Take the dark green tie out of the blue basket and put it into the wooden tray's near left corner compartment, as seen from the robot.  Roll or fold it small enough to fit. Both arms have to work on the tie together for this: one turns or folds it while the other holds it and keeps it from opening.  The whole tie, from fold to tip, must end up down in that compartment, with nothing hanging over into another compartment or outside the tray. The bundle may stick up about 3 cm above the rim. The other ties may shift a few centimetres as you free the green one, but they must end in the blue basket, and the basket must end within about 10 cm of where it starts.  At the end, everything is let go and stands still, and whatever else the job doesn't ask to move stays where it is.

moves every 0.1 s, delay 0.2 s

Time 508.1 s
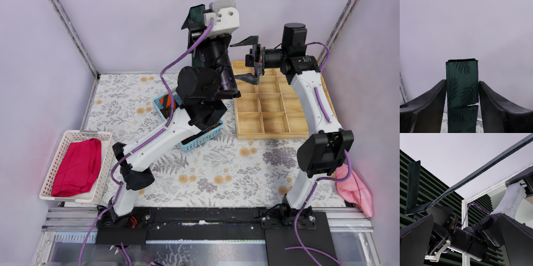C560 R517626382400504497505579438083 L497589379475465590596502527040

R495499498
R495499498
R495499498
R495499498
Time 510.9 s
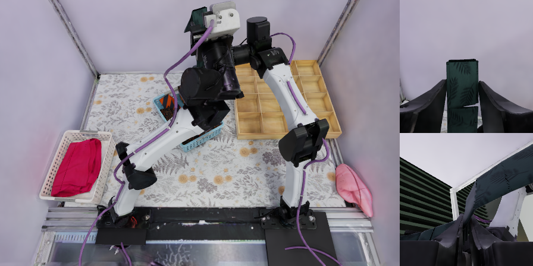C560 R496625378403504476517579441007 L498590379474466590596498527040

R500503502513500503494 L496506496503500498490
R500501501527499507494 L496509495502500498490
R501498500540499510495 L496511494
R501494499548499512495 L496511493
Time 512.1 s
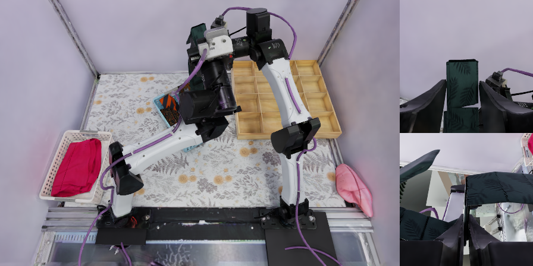C560 R496628379403504477498597524005 L498599376473462589596490525050

R500492496554499514497 L505508472495498506500
R501487494559499516497 L495515481493505508492
R502478489567499518497 L483522495492512511492
R503471486580499522497 L471526501491518513486
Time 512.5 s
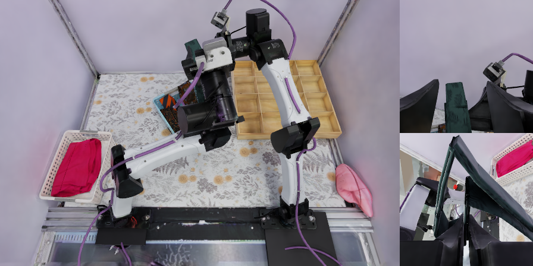C560 R495633381403504477488576564005 L499598368474461589597486522059

R503465486588499524497 L462517501493523508492
R502465488590499525497 L467517505494527507486
R501466492590499525497 L481531509492529512491
R500470494589499525497 L497546513490531517485
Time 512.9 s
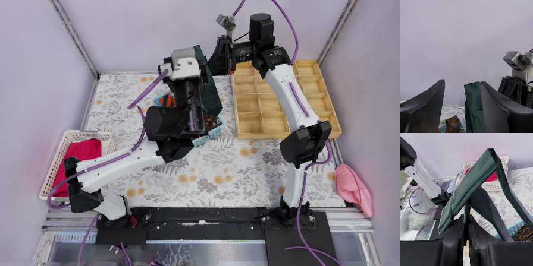C560 R496635380403502478479528594005 L484600364489463592599489507044

R499470494589499525497 L505554515489532520491
R499470492589500525497 L514554514490531518491
R500466490589500525497 L518548511492530514500
R501464488589500525497 L524541508495530510494
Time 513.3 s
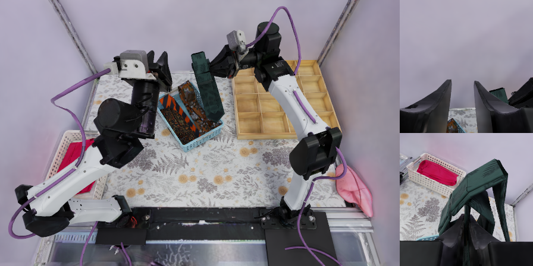C560 R496636381402499478481457588005 L472601365513462592598492483028

R502462487589501525497 L524537508497529507500
R502464486589501526497 L522532507498527505493
R502466485588501526497 L519526505499527503500
R502466483587502526497 L516518502501526501493
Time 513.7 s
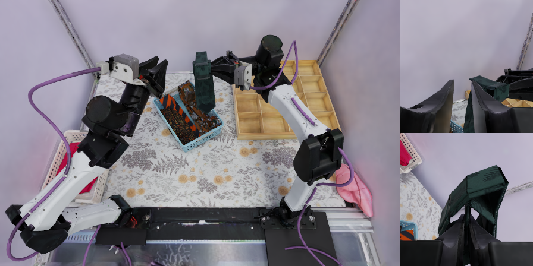C560 R496635383403496476495407537005 L473609367538465585591497458022

R502469484586502526497 L512513501503526499500
R501477487584503525497 L511510500504526498494
R500484489582503525497 L510509499504525498500
R500486489581504525497 L510509500504525498500
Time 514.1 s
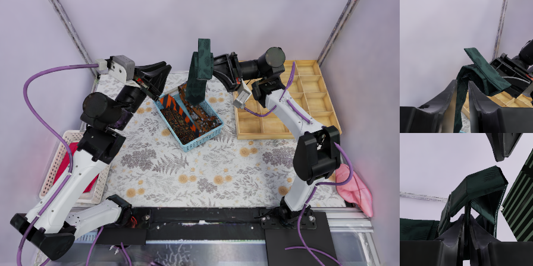C560 R496630382404493473516408463005 L475613368557464574578497438014

R501484487581504526497 L510511502504525498500
R501469482570503523497 L508514505503524498500
R502455477558502520497 L506514505503524497500
R503457476540501515497 L504510504502517498500
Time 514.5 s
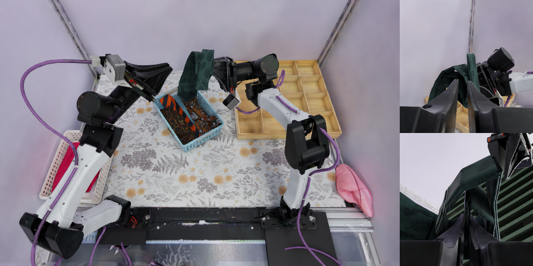C560 R495632383405493471529455416005 L477614366572459556560498420011

R502456475533500513497 L503508502502515498489
R501463478526500511497 L502506502502513497489
R499466482523500510497 L500507505502512497495
R499474485517500508497 L498511511499507498500
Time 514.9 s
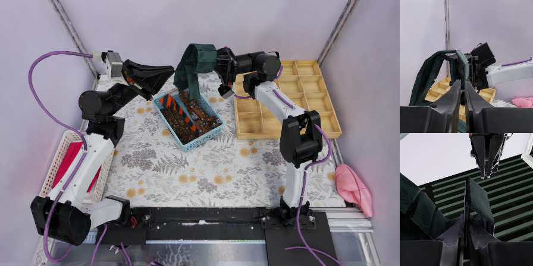C560 R496623380405492468532493406005 L478615365581456538542500409003

R499476486515500507497 L498510512498503498500
R499477487514500507497 L497507510
R499476487514500507497 L497507512497497498500
R499476487513500507497 L497510517496496498500
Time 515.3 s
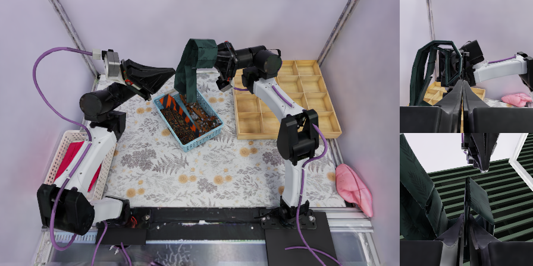C560 R496619379406492467533507406005 L479615364585454527532503405000

R499477487512500507497 L496511519495496499500
R499477486512500507497 L496510518495496499500
R499479487511500506497 L497508516495496499500
R499482488509500506497 L498503509497497498500
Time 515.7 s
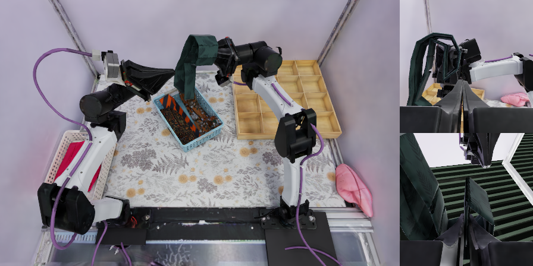C560 R496615378406493466533516407005 L479616364585454527532503405000

R499485489507500505497 L499500505498497498500
R499487489505500505497 L499499504
R498487489505500504497 L500500503
R499487489505500504497
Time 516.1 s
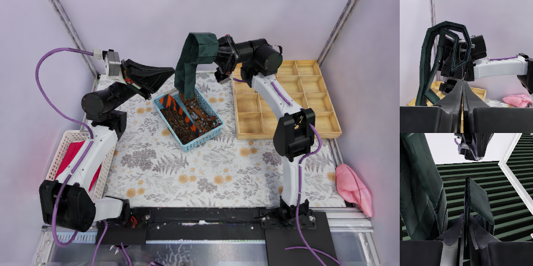C560 R496614378406493466532520408005 L478618367583454530534500406000

R499487490505500504497
R500490494503501504497 L501499498
R501493497502502503497 L501499497
R501496500500502502497 L500499497
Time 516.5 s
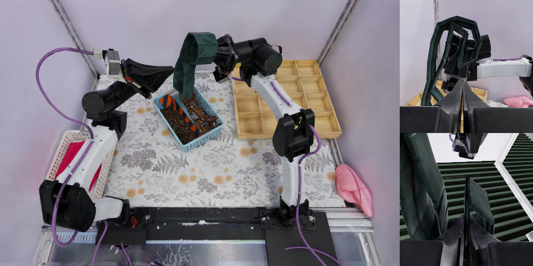C560 R496612375407493464533524409005 L478618368583454532535498406000

R501496501 L500499497
R501496501 L500499498
R501496501 L500499497
R500497501 L500499497
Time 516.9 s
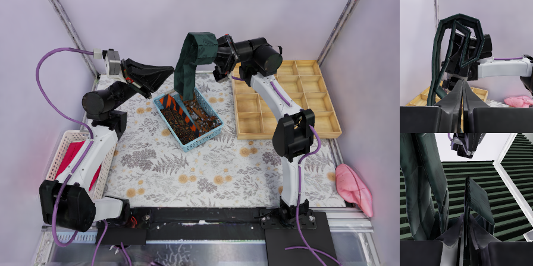C560 R496611375407492464533525409005 L478618368583454532536498407000

R500498500 L500499498
L500499498
L500499498
L500499498
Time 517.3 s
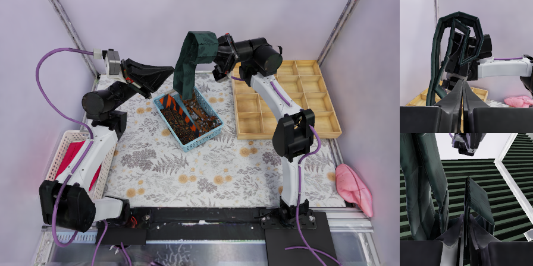C560 R496611375407491464533525409005 L478618368583454532536498407000

L500499498
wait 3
R500500499501500500497 L495511508499501504500
L489522517498500507500
L484532525497500510500
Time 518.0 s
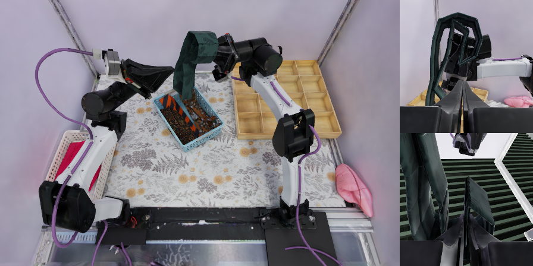C560 R496611375407491464533525409005 L478618368583454532535499407000

L482541531495500511500
L484544531494502512500
L484543528495503512500
L484541526495503512500
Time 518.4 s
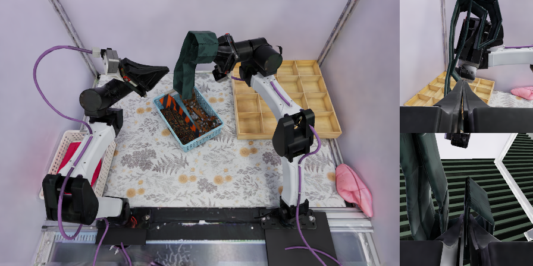C560 R496611375407491464533525409005 L473625375585461535538500408000

L483539525496502512500
L483537525497502512500
L502526521499502511500
L522516517499502511500
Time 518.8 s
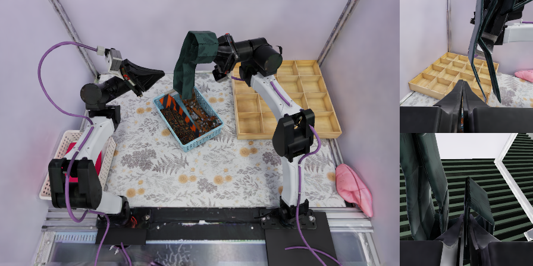C560 R496611375407491464533525409005 L467638383589472537538496407000

L539506514500502511500
L535501510500502509500
L531505501499499506500
L525510493498496504500
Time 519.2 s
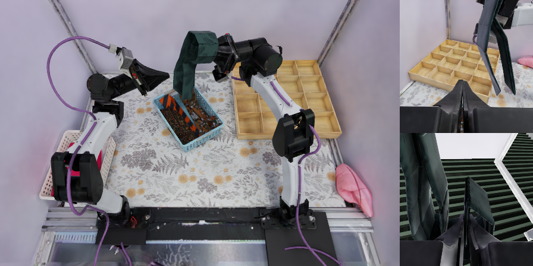C560 R496611375407491464533525409005 L473643387592482534535499406000

L527510485498496503500
L528505471500497502500
L524501467501497501500
L520501466500496500500
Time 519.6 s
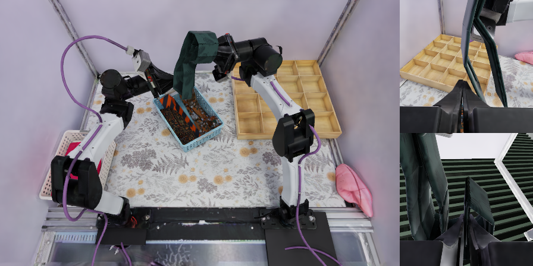C560 R496611375407491464533525409005 L482646383593487533534498406000

L513501478500496500500
L513495479499496500500
L514489479499496501500
L518485472498497501500
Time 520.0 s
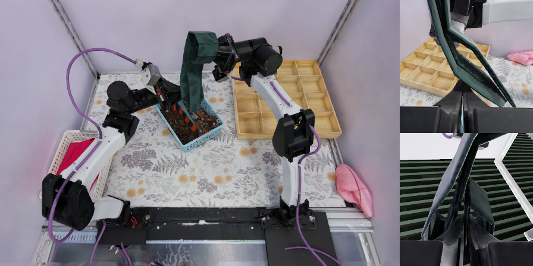C560 R496611375407491464533525409005 L489645372593486533534500406000

L513487478
L511478482500497500500
L511470487500496500500
L515460483501497500500
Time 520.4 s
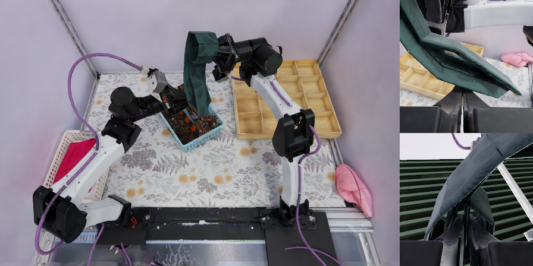C560 R496611375407491464533525409005 L494643363593487534534499406000

L511461484503498499500
L508457489503497499500
L507457494502497500500
L511450495
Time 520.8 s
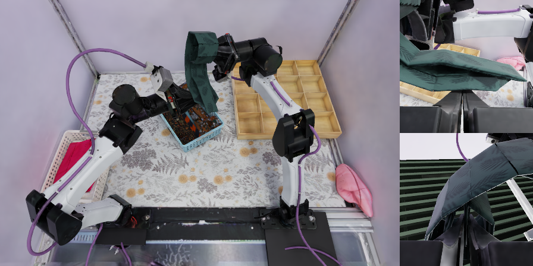C560 R496611375407491464533525409005 L498635358593488534534498406000

L510460497
L509465504
L509468511
L511459515
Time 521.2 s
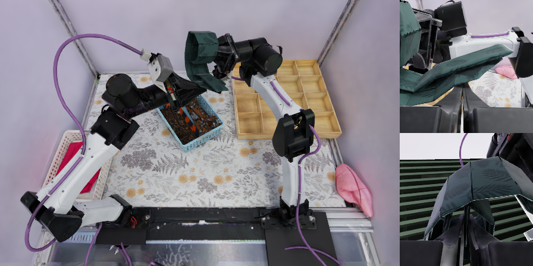C560 R496611375407491464533525409005 L501621355593486535535501406000

L508466511
R500500500481499493497 L503466511500500500500
R500500500463499486497 L499467513499502500500
R500500500442498479497 L498461521499504500500
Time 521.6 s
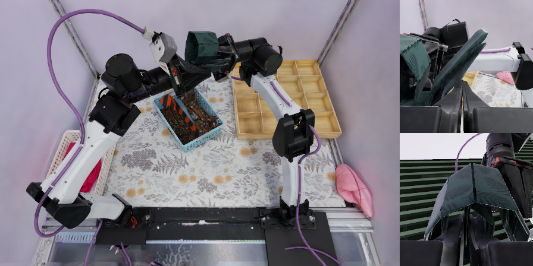C560 R496611375407491464533525409005 L503611358592487536536500407000

R501496500428497474497 L494461526499505500500
R500496503440497479497 L496477517498505501500
R498503509434497477497 L496487522497505502500
R496509511428497475497 L494495534496504503500
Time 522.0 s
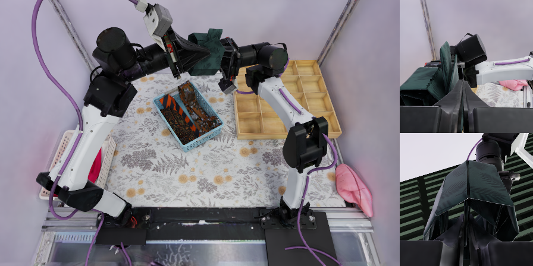C560 R497609373406491467534486407005 L502597364593484534534502406000

R496512511435497477497 L496498533495503503500
R497511508430497476497 L494504536495504501500
R498512506427497475497 L492510535495505500500
R499512506435498478497 L493509530495505500500
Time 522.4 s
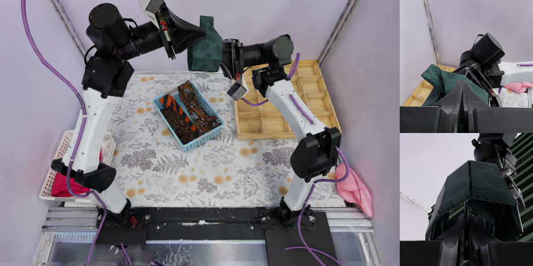C560 R496608374405492469529440425005 L500592372593484532533504406000

R500509503432498478497 L493509534498505499500
R501508500430498477497 L494511533499506500500
R501506499435498479497 L494510529500505500500
R501506498431499478497 L496520528501510498500
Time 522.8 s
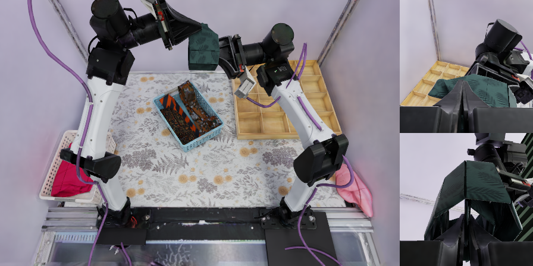C560 R495610376404495472516408465005 L497595382594486531532499405000

R500512501428499477497 L499532525499514497500
R498523507434499479497 L501529518500514497500
R497533511439499480497 L502520507503515492500
R496539512446499482497 L504507496508516488500
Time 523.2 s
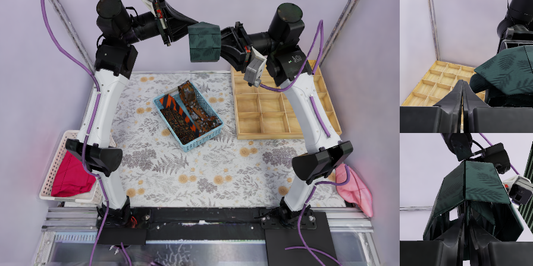C560 R497602372404496473502400505005 L496603392595485526526496404000

R496533509455499485497 L504504492508514488500
R498528505464498489497 L503500489508513488500
R499524502470498491497 L503497489508511488500
R499521501475497493497 L504502491506510489500
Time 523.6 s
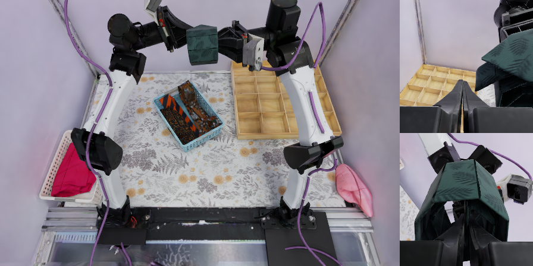C560 R496606375403499475492407535005 L497610395596477515514494401000

R499518501478497494497 L505507495503509491500
R499516501480497495497 L505509498501508492500
R498515501482497495497 L505508499500506493500
R498513501485498496497 L506509498499506492500
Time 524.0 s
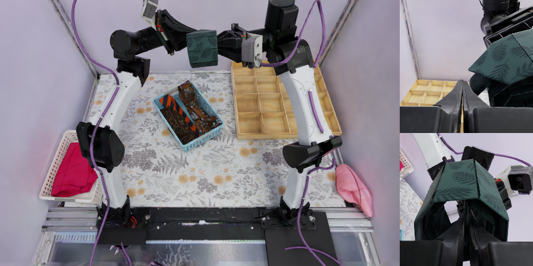C560 R496608375403500476489411543005 L498610393594467506506499400000

R498510500487498497497 L507509498498506492500
R500505498491498498497 L507507500498505493500
R501500496494498499497 L506505503497503494500
R501495495 L504503504497501496500
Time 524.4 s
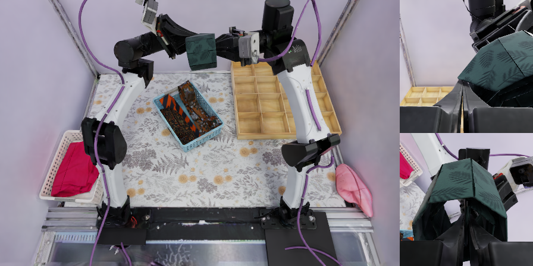C560 R496612377403500476486417553005 L499612391593463500500502400000

R501494496 L503501505497500496500
R501494497 L503502506496500497500
R501495498503500501497 L503502506496500497500
R501495498503500501497 L503503506496500498500
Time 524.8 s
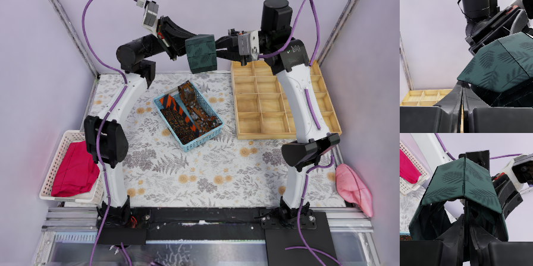C560 R496613376403500474484420558005 L499613391592461498499503400000

R501496498 L503504506496500499500
R501496498 L502503504
R501496498 L500501502
R500497499
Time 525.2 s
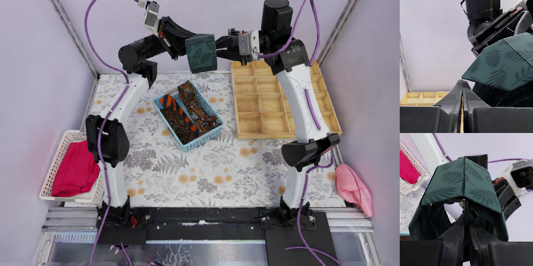C560 R496612376404500474484420557005 L500613392591459499499500400000

R500497499
hold
hold
hold
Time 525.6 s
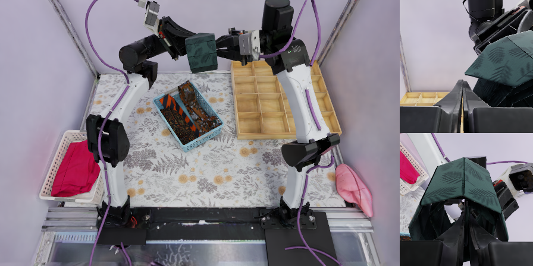C560 R496611375404500474485419557005 L500613392591458499499499400000

L502504498500500499500
L504508495
L505510493501500497500
L505506487503500496500
L503497482506500495500
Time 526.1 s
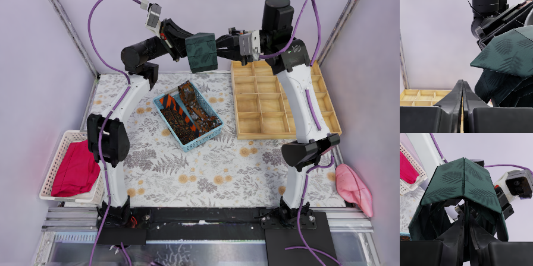C560 R496611375404500474485419556005 L501617393591459501499495400000

L501491479508499494500
L499485476510499494500
L498481474511499494500
L497479474512498494500
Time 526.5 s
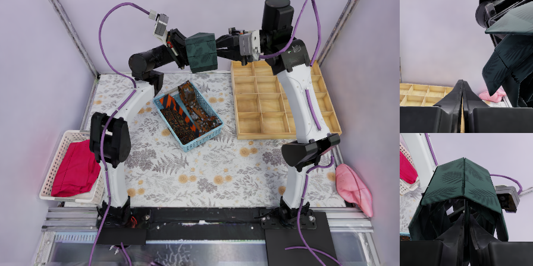C560 R496611375404500474485419556005 L504625394591458503498488401000

L496481475512497493500
L496483477511496493500
L496484478511495493500
L496484478511494493500
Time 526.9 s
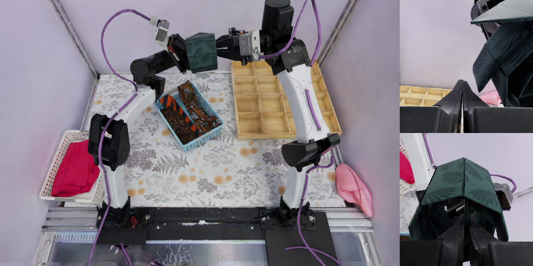C560 R496611375404500474485419556005 L505626391590456503498489401000

L496483478511492493500
L495483477512492494500
L495483477512491494500
L494483477512490495500
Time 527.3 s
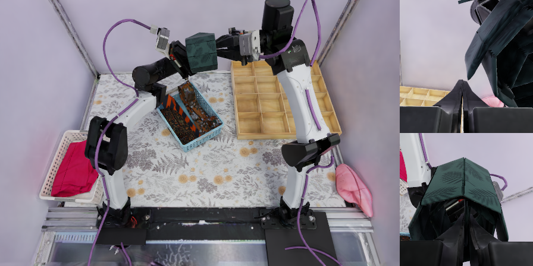C560 R496611375404500474485419556005 L505629388588453508503489401000

L494483477511489495500
L493483475510488495500
L492483474509488495500
L480483472509487496500
